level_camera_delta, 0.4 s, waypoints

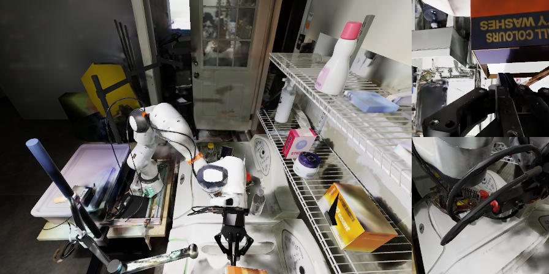R 85 686 216, -7 51 -86, 100 -2 -9, 0. Camera 1004, 0 63 78, 100 0 0

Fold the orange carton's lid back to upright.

R565442491498489503499
